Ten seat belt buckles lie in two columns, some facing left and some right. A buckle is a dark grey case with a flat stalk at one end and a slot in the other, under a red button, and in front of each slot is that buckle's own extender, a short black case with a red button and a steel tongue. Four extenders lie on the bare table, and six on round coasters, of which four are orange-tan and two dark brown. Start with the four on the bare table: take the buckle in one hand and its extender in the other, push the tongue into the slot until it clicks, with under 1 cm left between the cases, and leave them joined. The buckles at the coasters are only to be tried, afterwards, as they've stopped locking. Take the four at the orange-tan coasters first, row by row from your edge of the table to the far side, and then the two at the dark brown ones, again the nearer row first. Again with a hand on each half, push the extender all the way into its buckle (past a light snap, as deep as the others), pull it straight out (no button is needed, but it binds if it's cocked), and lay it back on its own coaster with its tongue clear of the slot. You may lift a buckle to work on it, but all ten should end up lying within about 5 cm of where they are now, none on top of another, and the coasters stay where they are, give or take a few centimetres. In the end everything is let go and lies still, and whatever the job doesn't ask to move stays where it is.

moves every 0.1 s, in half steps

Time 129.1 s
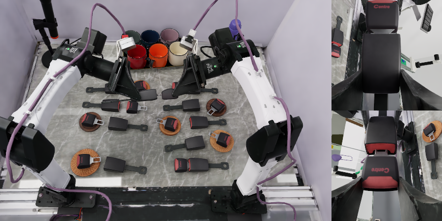C561 R513653351405518475501584554051 L490656347595517475500417445049

R478500492506490505490 L516496501512508493490
R458498479509482511490 L533492497520514487490
R443496468511474514490 L548486493528520481490
R436494463511472517490 L554484491531524478490
R436494463511472517490 L551484491530522480490
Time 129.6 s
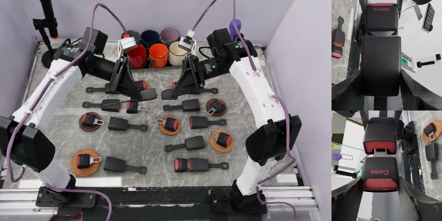C561 R512654351405517474501584554051 L491656348595518475500417444049

R500500500500500500490 L500500500500500500490
R500500500500500500490 L500500500
hold
R498500497
R498500497
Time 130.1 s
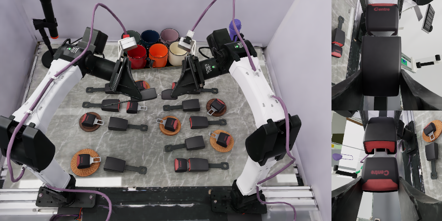C561 R512655351405517474501584554051 L491656348595518475501417444049

R501498482495500496490 L501498484496504501490
R506496468491500495490 L501498469490506500490
R508490448484498492490 L505492451486510501490
R511482439485498491490 L506486440483514498490
R510480441488498491490 L504484444486514498490
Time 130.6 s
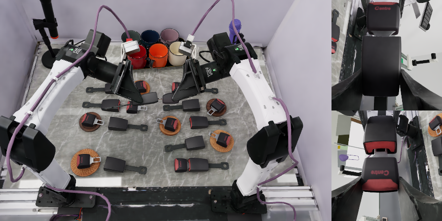C561 R513655347405518473503588547051 L492657344594520471502414449049

R508480441489498493490 L502484443485512497490
R506480445491498495490 L500482447486512495490
R505478451492498496490 L500482452489512493490
R503480455493498498490 L499482456489510493490
R503482462 L499484463491508492490
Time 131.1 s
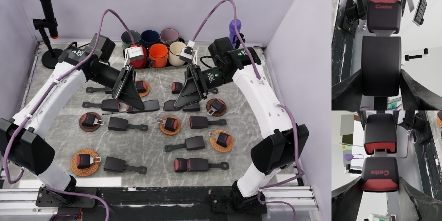C561 R514654340406519471505591542051 L493655337592519466502411454049

R503484465496498498490 L500486464492508493490
R502484466496498498490 L499486466489508493490
R503484468496498498490 L500488467489510493490
R503486468496498498490 L500490467489510493490
R502486473 L499490473491508492490
